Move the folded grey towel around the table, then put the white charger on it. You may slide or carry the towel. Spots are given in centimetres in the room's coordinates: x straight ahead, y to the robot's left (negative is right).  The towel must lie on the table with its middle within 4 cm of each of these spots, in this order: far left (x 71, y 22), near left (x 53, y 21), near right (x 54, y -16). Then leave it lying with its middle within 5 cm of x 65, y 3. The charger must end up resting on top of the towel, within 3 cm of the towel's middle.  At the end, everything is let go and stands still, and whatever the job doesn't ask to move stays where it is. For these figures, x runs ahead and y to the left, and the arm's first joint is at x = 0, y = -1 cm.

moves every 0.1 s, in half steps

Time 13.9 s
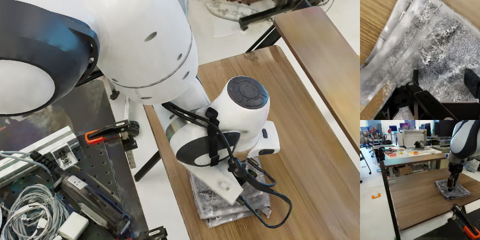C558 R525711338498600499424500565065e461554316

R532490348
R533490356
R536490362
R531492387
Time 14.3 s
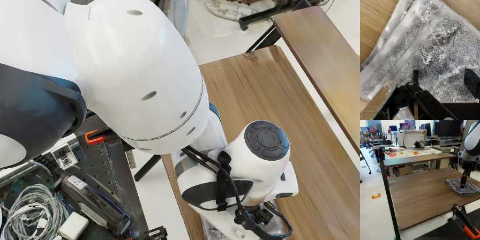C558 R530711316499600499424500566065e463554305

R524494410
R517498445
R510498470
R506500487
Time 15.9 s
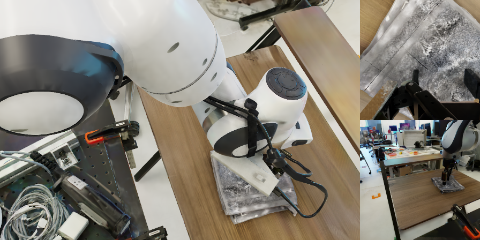C558 R541710347499600499422500563065e466561318

R542506615
R536506586
R529506563
R523506533
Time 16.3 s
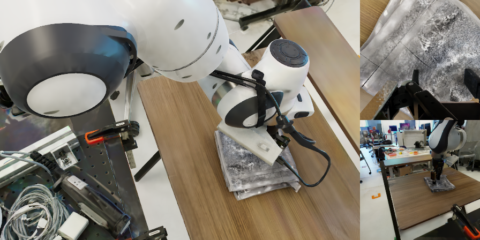C558 R544710361499600499422500563065e466566324

R516504514
R512502502
R508500501
R508500501
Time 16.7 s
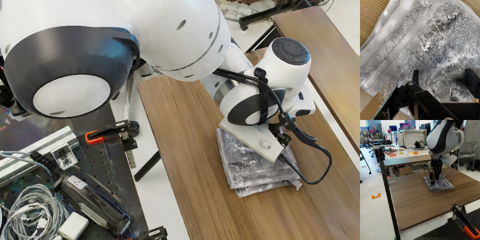C558 R545711362499600499422500563065e467567325

R506500501
R506500501
R504500499
hold
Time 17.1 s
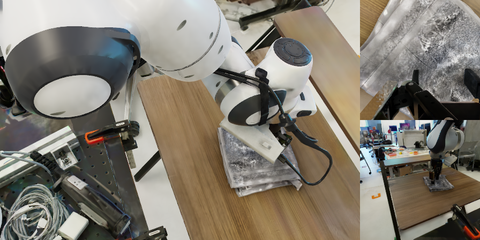C558 R546711362499600500424500564065e467567325

hold
hold
hold
hold
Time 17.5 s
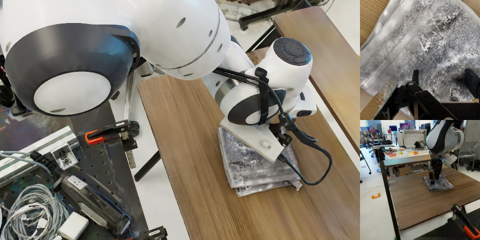C558 R546711362499600499424500565065e467568326

hold
hold
hold
hold
hold
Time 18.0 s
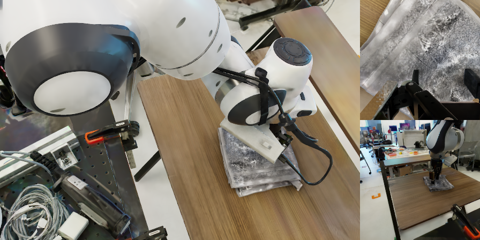C558 R546711362500600499423500564065e467568326

hold
hold
hold
hold
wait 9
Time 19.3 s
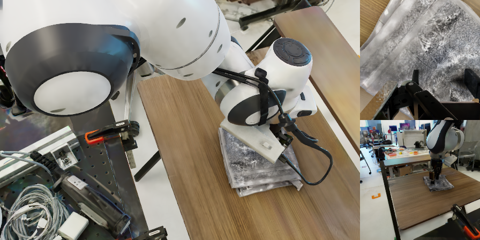C558 R546711362500600499423500564065e467568326

hold
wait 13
R498486500
R500476500
R498442498
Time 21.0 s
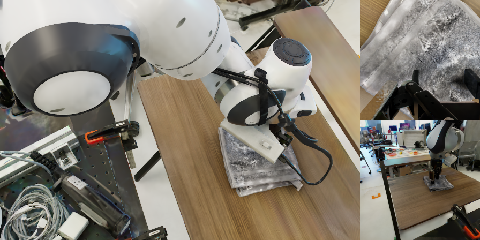C558 R546710362500600500423500564065e466567326

R495410497
R478386489
R461370477
R426378460499498504500
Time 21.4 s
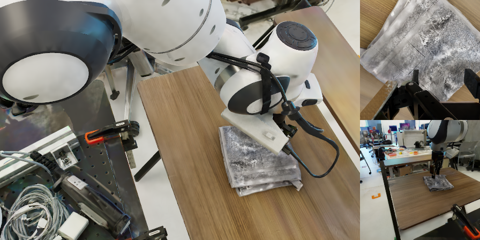C558 R545698361501600500423500564065e462558323

R397392443497498506500
R363406426495496511493
R341412413496494513493
R328412407496492513494
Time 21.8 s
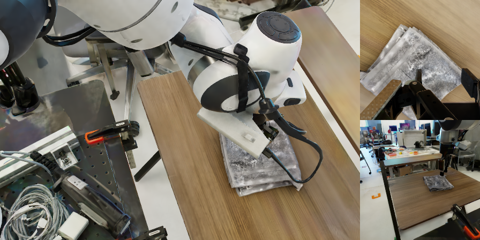C558 R529687352496600499422497562057e451543318

R323410403496490513500
R323408403496490513500
R323410403496490513500
R323418403496490515500
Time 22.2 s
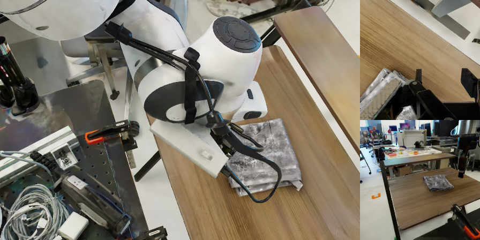C558 R504678339488599497419492559057e435529312

R325426401496490515500
R329440398498490512500
R330450396500490512500
R336464395502490512500
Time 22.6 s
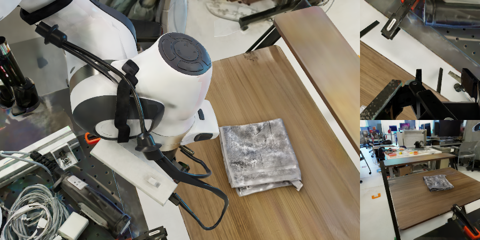C558 R479672324479598496417484554057e416521309

R342474395503492510500
R364480408505494507500
R384482421507494507500
R420482444505496503500
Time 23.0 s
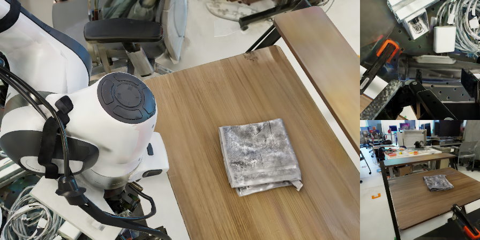C558 R457672311472596497417477551057e400518306

R448482463504498501500
R477482479
R494484487
R503484492
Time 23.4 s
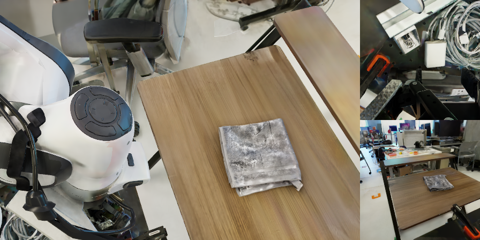C558 R452672308472596498416476549057e394518305

R507486493
R507486493
R509486493
R509488495
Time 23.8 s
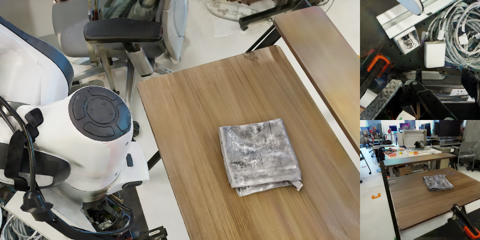C558 R452671308472596499416476550057e393518305

R509490495
R508494497
R506496497
R504500497
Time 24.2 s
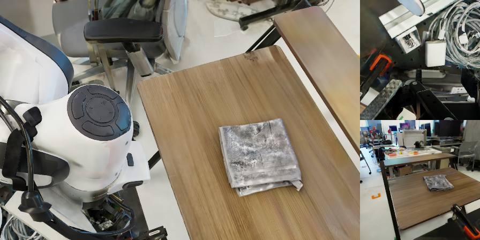C558 R452670307473596499417477550057e391518305

hold
hold
hold
hold
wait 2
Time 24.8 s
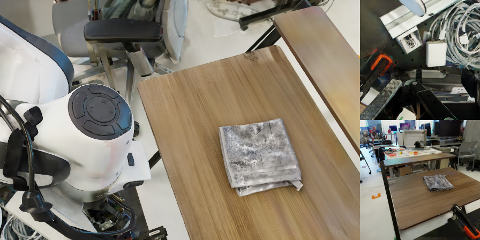C558 R452670307473596499416477550057e391518305

hold
hold
hold
hold
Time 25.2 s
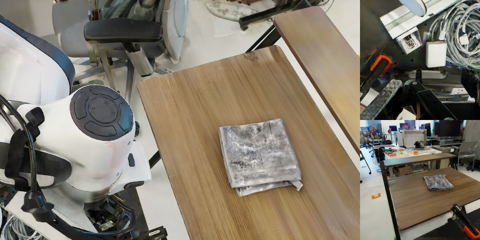C558 R452670307472596499416476549057e392518305

hold
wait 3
R498510498
R495520495
R483548490
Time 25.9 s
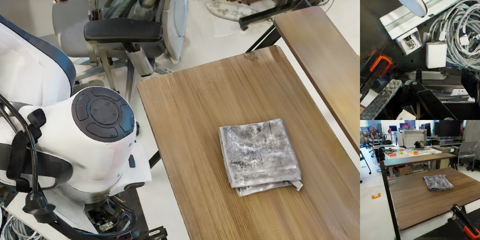C558 R452671307472596499416476550057e394518305

R470574488502500500500
R462582491
R459580494
R469566498
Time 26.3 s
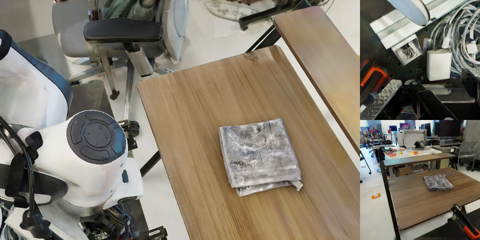C558 R448681305471596499417476550057e405519305

R478552499
R484542500
R486538502
R484534502
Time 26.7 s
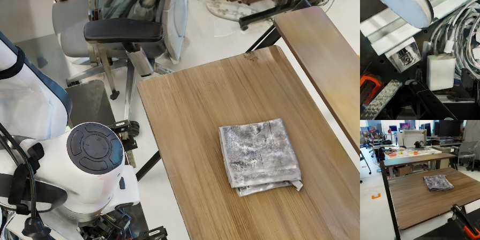C558 R446687306471596499417475550057e414520304

R484532502
R486524502
R488516502
R492508501
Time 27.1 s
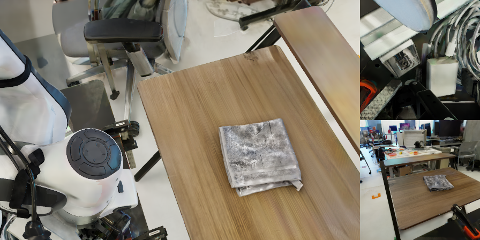C558 R445690306470595499417474550057e420522304

R496502501
hold
hold
R496500501
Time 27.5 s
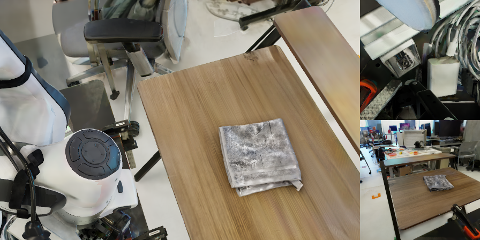C558 R445691306471596499417475550057e420522304

R494500501
R494498501
R496498501
hold
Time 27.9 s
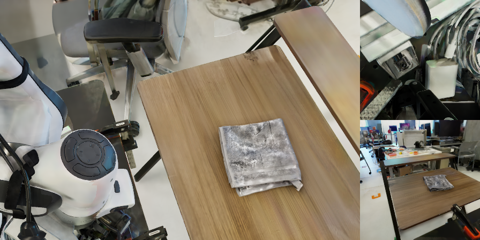C558 R444691306471596499417475549057e420522304

hold
R502496502
hold
hold
hold
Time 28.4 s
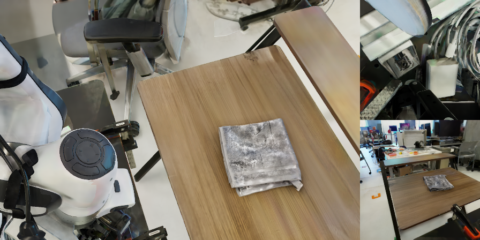C558 R444691306472596499416476549057e419522304

hold
hold
hold
hold
R498500500498500502460
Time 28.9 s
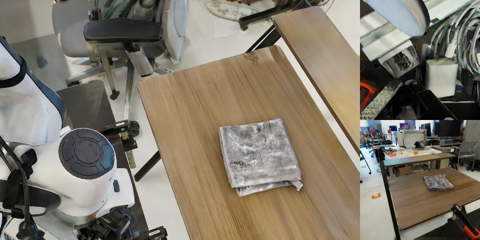C558 R444690306472596499416476549056e419522304

R498500500498500502460
R498500500498500502460
R500500500498502502460
R500500500498502502460
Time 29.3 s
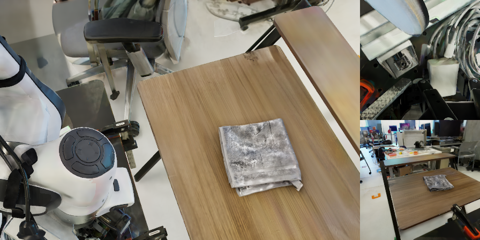C558 R444690306472596499416476548040e419522304

R502500500500502500460
R502500500500502500460
hold
hold
hold
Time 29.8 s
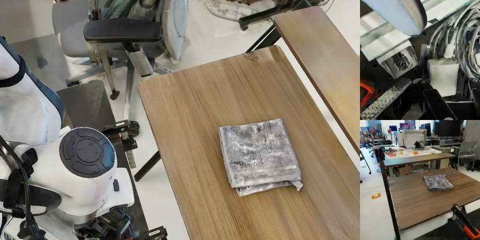C558 R444690306472596499416476549040e419521304

hold
R504490499
R508480497
R513462494
R519446491
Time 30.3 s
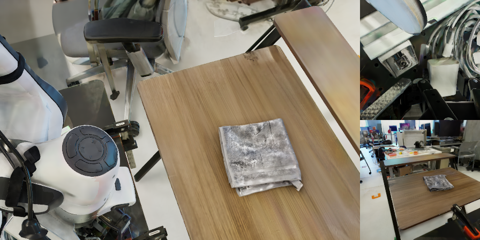C558 R444688306470595499417475549040e415521304

R529422490
R537404487
R552406497
R564414507501500492490
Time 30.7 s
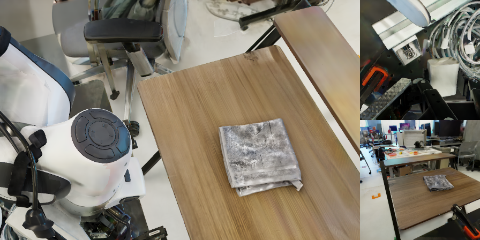C558 R450676305471596499417475550040e401518305

R585442531499498490490
R600466553496498488490
R624486580496498488490
R643498597497498490490
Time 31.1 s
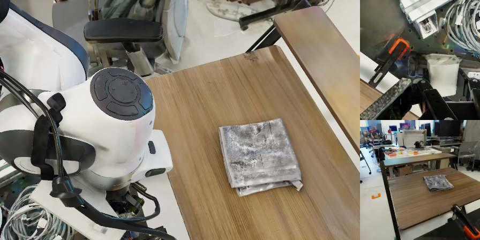C558 R465668311479598496415483549040e399518306

R658514607499500490490
R669526610502500488490
R674542605504500487490
R677552601504500487490
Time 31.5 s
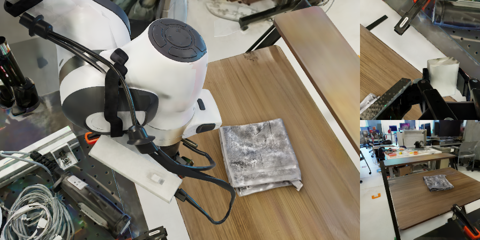C558 R488667326487599496414490549040e413520309

R681562596504500487490
R683568596504500485490
R685576596504500485490
R685580596504500487490
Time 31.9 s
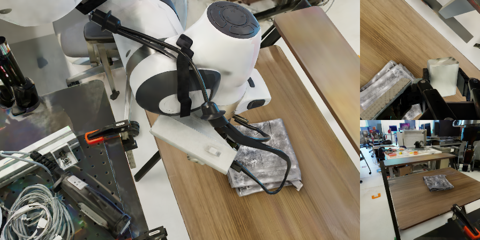C558 R512672340494600497413496550040e433528312

R682582592505500489490
R679584586505500489490
R662580575503500492490
R644574563
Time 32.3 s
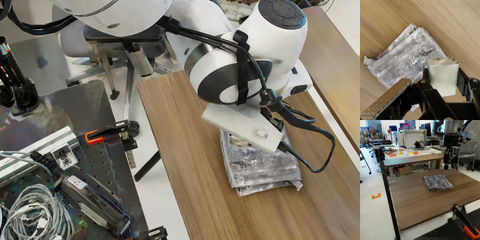C558 R534679352499600500413500550040e449540317

R609562546
R583550531
R553536517
R533526508
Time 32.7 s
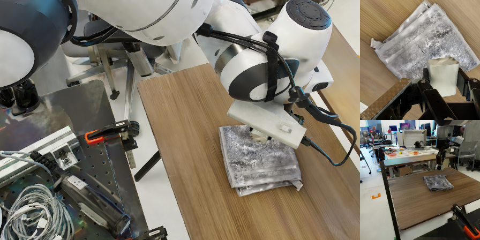C558 R545684357500600500413500550040e457549320

R521520503
R512518500
R510518499
R508518499
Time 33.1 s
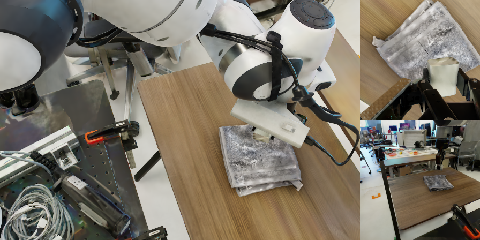C558 R546685357500600500413500550040e458550320

R508518499
R506514501
R504508501
hold
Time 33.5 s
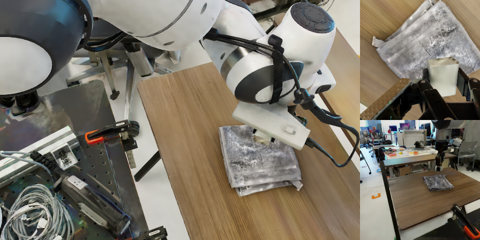C558 R547687357500600499413500550040e459552321

hold
R500496500
R498496500
R498496498
R498498498
R498498498
R498498498
R498498498
R498498498
R500506498
R504516499
R505542495
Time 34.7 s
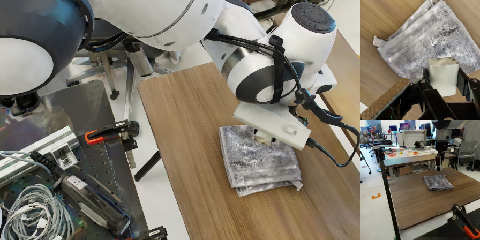C558 R547687357500600499413500550040e459552321

R509568493
R509586495
R510596499
R510582503
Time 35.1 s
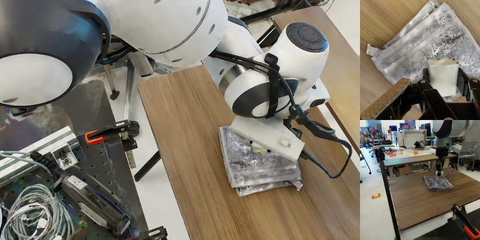C558 R546697355499600498413500550040e462557321

R511566505
R513548506
R513536506
R513524506
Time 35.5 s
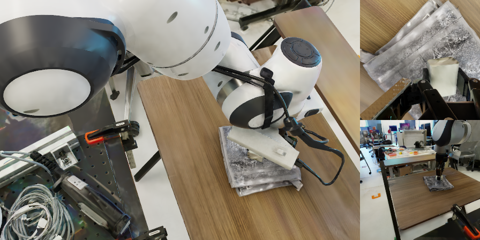C558 R546704355498600499413499550040e465561322

R513516504
R511512505
R511510505
R511510505
R511510505
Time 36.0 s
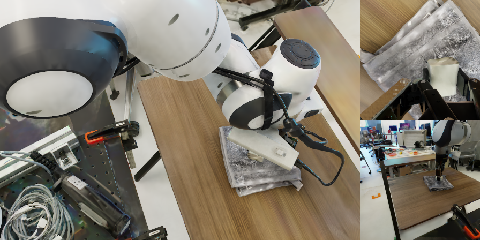C558 R546705355499600499413500550040e465562322

R509510505
R506508503
R504504501
hold
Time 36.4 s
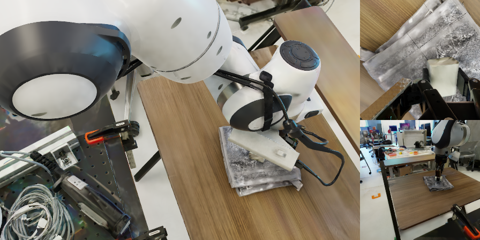C558 R547706355500600499413500550040e466563322

hold
R500498500500500500524
R498498500500500500524
R498500500500500500524
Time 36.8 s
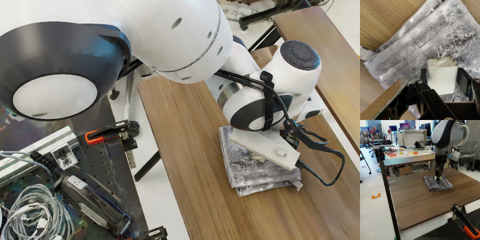C558 R547706356500600499413500550050e466563322

R498500500500500500518
R498500500500500500509
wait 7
R498488498
R498478498
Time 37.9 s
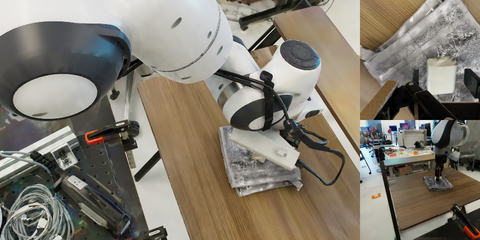C558 R547706356500600499413500550064e465563322

R498448498500500500525
R496418499500500502525
R487380496500500502523
R473354494501500504513
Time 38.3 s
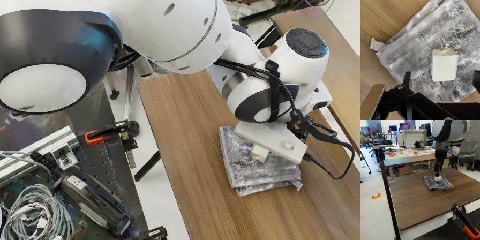C558 R550697356502600499413503549086e463558321

R458352492501500506505
R448362489501500506500
R446396489503500508500
R448426489503500508500
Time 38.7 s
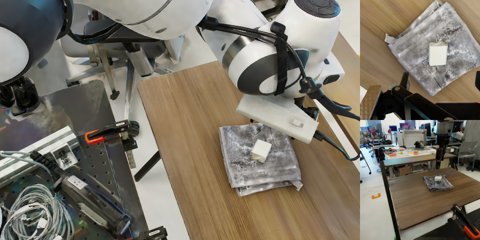C558 R549678355503600498413504549089e456547320

R455460492503500508500
R461480495505500507500
R467490498505502509500
R472492500505502507500
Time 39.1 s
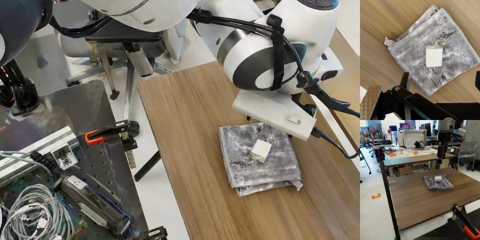C558 R547676354503600497413504549089e453544319

R476492501505502507500
R476490503505500507500
R480490503505500505500
R486490500
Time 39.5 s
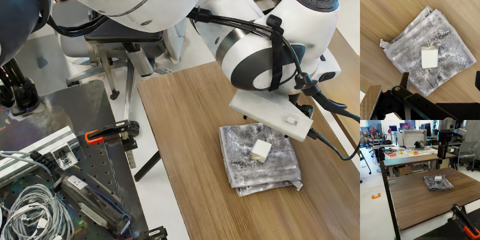C558 R544675355501600499414501550089e453544318

R492492499
R496496499
hold
hold
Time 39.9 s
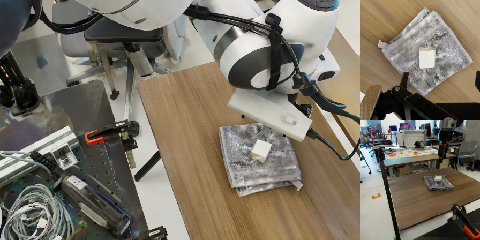C558 R543674354500600500413500549089e452543317

R502504500
R502504500
R504502501
R504502501
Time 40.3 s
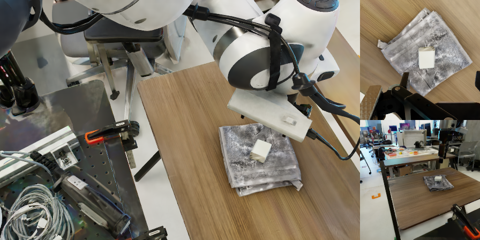C558 R543674354500600500413500549089e452543317

R504502501
R504502501
R504502501
R504502501
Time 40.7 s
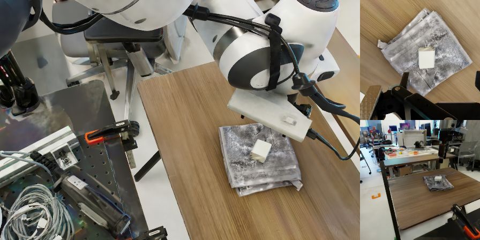C558 R543674354500600500413500549089e452543317

R504502501
R504502501
R504502501
R504502501
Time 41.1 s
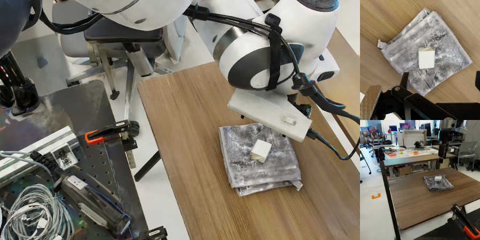C558 R543674354500600500413500549089e452543317

R504502501
R504502501
R504502501
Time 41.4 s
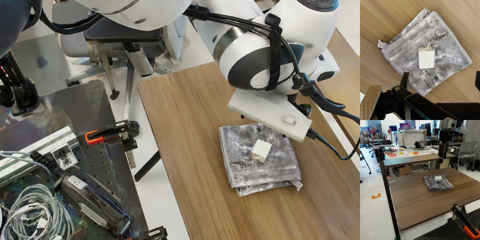C558 R543674354500600500413500549089e452543317

R504502501
R504502501
done
